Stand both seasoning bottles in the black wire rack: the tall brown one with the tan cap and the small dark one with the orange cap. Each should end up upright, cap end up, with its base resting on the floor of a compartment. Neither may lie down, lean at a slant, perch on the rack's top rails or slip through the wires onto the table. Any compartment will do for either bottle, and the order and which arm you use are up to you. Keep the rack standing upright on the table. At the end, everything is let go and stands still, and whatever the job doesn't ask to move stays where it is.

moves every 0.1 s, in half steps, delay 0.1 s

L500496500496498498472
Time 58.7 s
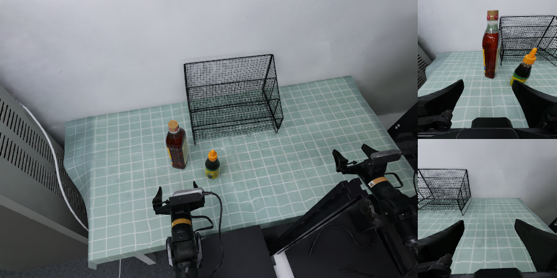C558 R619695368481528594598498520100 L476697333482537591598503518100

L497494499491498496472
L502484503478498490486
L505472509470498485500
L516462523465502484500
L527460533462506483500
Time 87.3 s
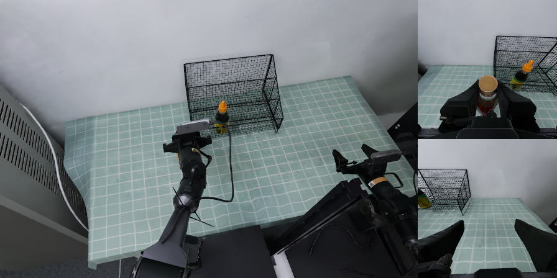C558 R619695368481528594598498520099 L481675372480543588598500522031

L501500497500500500470
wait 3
L502494499
L502486499
L502468499
L500450500
L498430501
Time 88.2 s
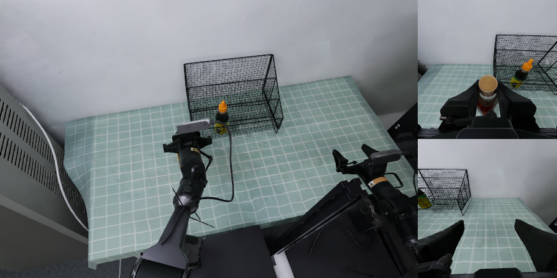C558 R619695368481528594598498520099 L481675372480545587598501522031

L499410503507502500490
L501396506512506500490
L505382509517512501490
L521366515522518501490
L534354521523524500490
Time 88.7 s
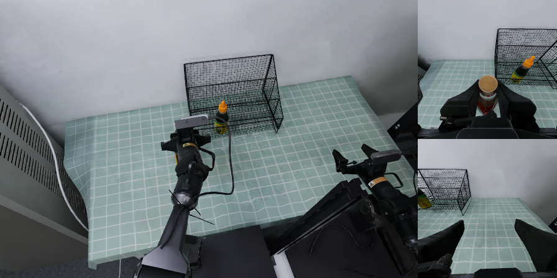C558 R619695368481528594598498520099 L480672370481554582598503521031

L557340528527530498490
L549360526529526498490
L556356531529528498490
L575354539528534499490
L563370534528528499490
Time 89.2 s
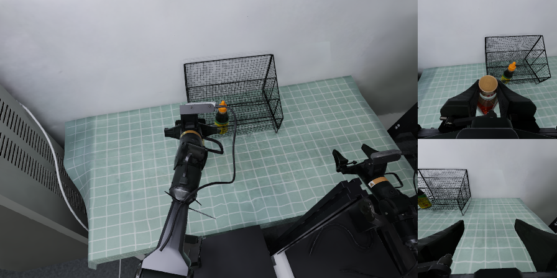C558 R619695368481528594598498520099 L488660372494556583600501506031

L576360536531530497490
L578362539530530496490
L584362542530534496490
L582364542532532495490
L580368543533530492490
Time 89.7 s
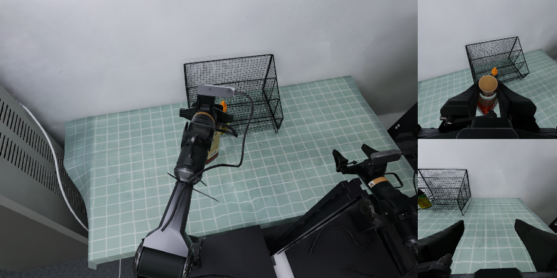C558 R619695368481528594598498520099 L503651379511558581599501485031

L581370544533528492490
L576374545531526493490
L577376547531526490490
L577376549531526490490
L574378549531526490490
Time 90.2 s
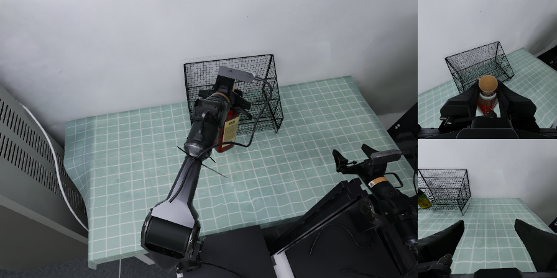C558 R619695368481528594598498520099 L518645387527558576594500466031

L572380552532526487490
L570380553532526487490
L567382553532524487490
L561386550531522486490
L553388545529518487490
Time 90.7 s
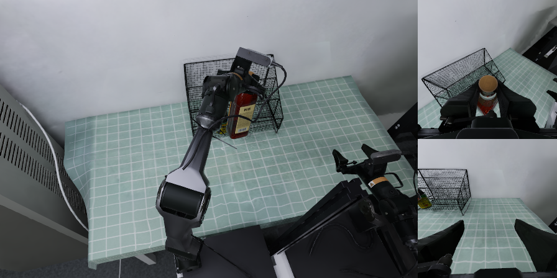C558 R619695368481528594598498520099 L532643399542558569586499449031

L543390537529516487490
L535390528528512485490
L529390520528510485490
L520390509530506484490
L516388507530504484490
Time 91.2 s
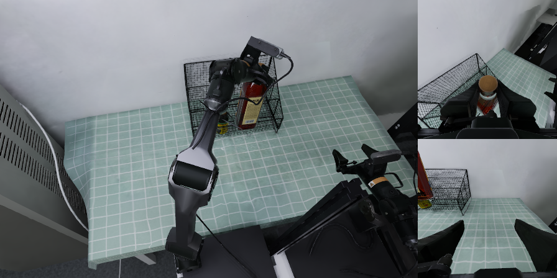C558 R619695368481528594598498520099 L540643407550559563579498439031

L515388505530504484490
L515386505530504484490
L515386505530504484490
L513386506528504485490
L513386506527504483490
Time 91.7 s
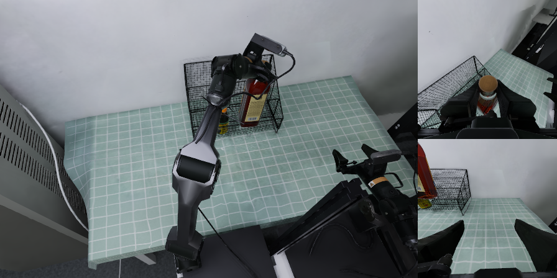C558 R619695368481528594598498520099 L543643410554558561576498435031

L507388500527502483490
L504390495529500482490
L499390491530498484490
L499388491530498484490
L498390492530496484490
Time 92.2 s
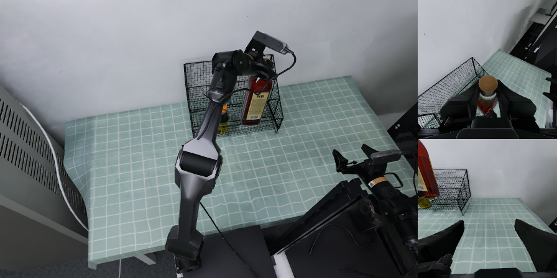C558 R619695368481528594598498520099 L545643411555558559574497433031

L498390492529496482490
L498396492526496484490
L498414492523498488490
L499444494515498493490
L499478498505498497490
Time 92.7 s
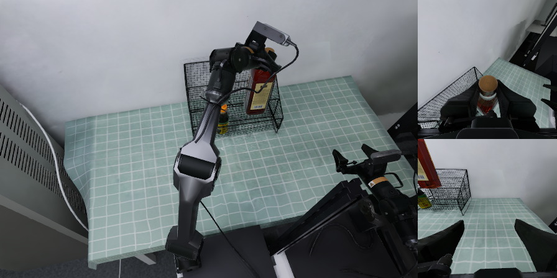C558 R619695368481528594598498520099 L545631411558548566575500434031

L500506504
L501516506
L500516504
L502518503498500501490
L504518502503502501490
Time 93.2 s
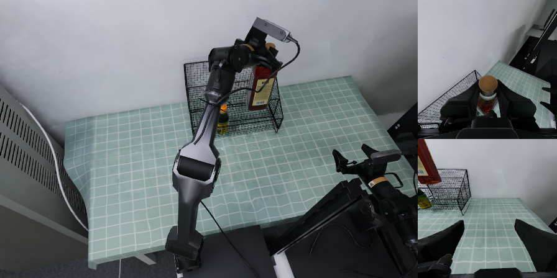C558 R619695368481528594598498520099 L545628410559545567575500434031

L502534503
L502542503
L501544502
L499544503
L499544503
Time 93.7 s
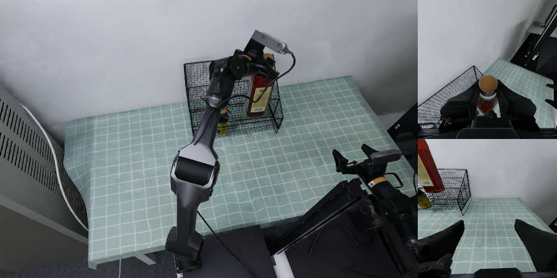C558 R619695368481528594598498520099 L545639411559547566575500433031

L498544501
L499552498
L498560497
L499550494
L500544493
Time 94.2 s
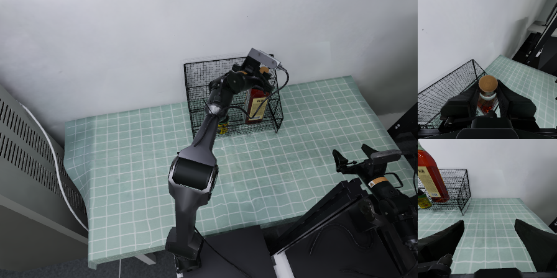C558 R619695368481528594598498520099 L545653412559546567575501434031

L500534493
L502526492
L504520491
L504514491
L505510492
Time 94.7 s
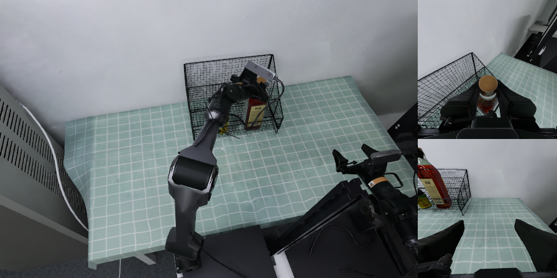C558 R619695368481528594598498520099 L544663412558545568576500435031

L505508492503506501490
L506508491503506501490
L506510491501506502490
L505516492501506502490
L504518491502506503490
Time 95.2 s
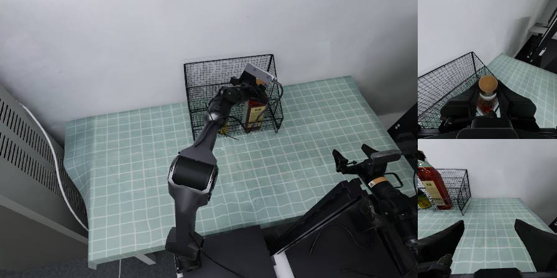C558 R619695368481528594598498520099 L544664412559543568576499435031

L505516490500506504490
L506516491499506505490
L506516491499508505490
L506516491499508505490
L506516491499508505490
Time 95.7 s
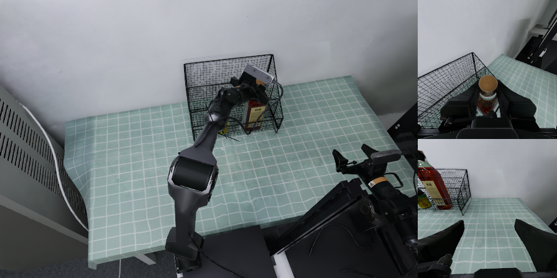C558 R619695368481528594598498520099 L544664412558542569577499436031

L506516491499508505490
L505514492499508505490
L505514492498506504490
L501514495
L500512496
L501512497
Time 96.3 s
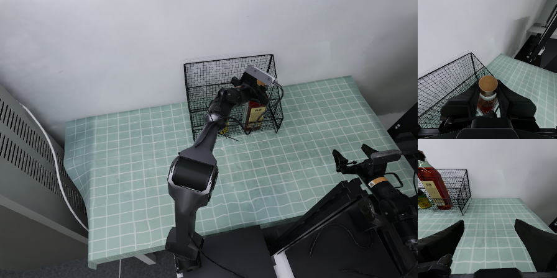C558 R619695368481528594598498520099 L545664411560542568575501434031

L501512497
L499510498
L499510498
L499510498
L501508497
L501508497
L502508499
L502508499
L502506499
L502508499
L502506499
L502506499
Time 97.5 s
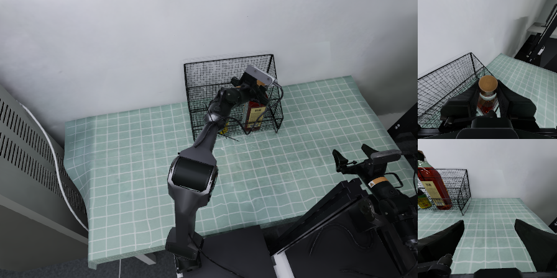C558 R619695368481528594598498520099 L545664411560542568575501434031

L500506500
L500506500
L502504499500500500540
L500504500500500500540
L502506499500500500534
L503504498499500498514
L503502498
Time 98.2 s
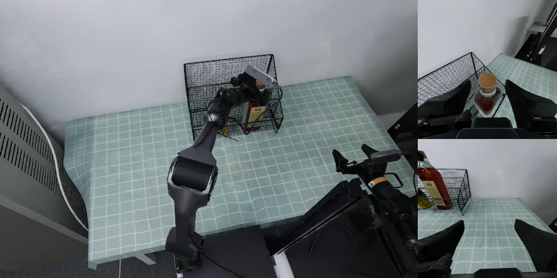C558 R619695368481528594598498520099 L544665411559543568575502434070

L504500500
hold
hold
L491494489
L481486476
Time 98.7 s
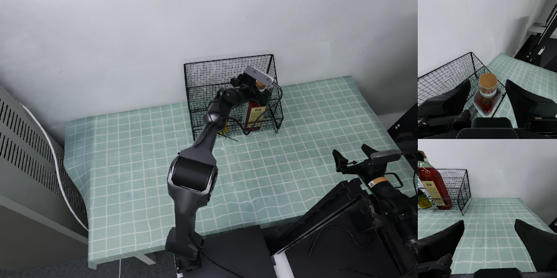C558 R619695368481528594598498520099 L545665411560542568575501434071

L461464451
L441444430
L437434424
L441434426
L464462452
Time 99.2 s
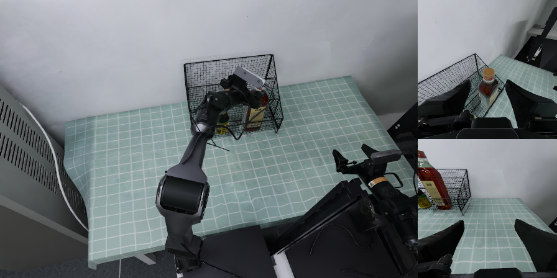C558 R619695368481528594598498520099 L535654401559541570576502435071

L483488475
L495506491
L498510497
L501506497
L501504497
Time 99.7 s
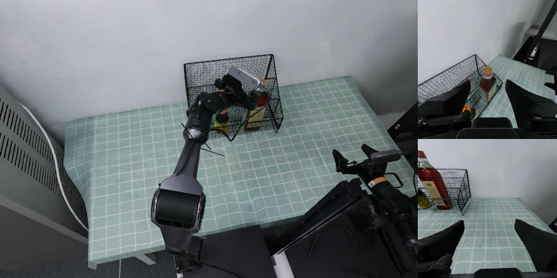C558 R619695368481528594598498520099 L532651396560541569575502434071

hold
hold
hold
hold
hold
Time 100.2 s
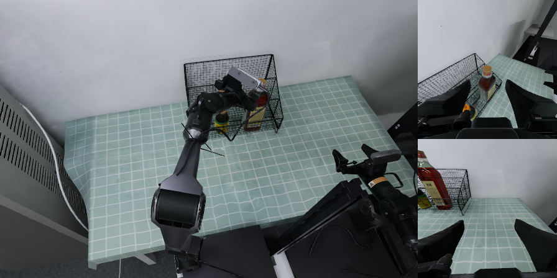C558 R619695368481528594598498520099 L532651396560542568575501434071

hold
hold
hold
hold
hold
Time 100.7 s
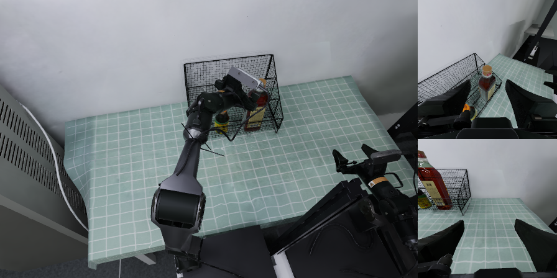C558 R619695368481528594598498520099 L532651395560542568575501434071

hold
hold
hold
hold
hold
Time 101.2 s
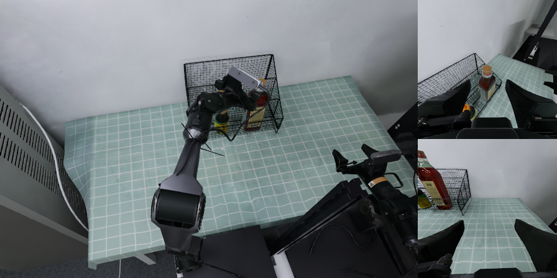C558 R619695368481528594598498520099 L532651395560542568575501434071

done
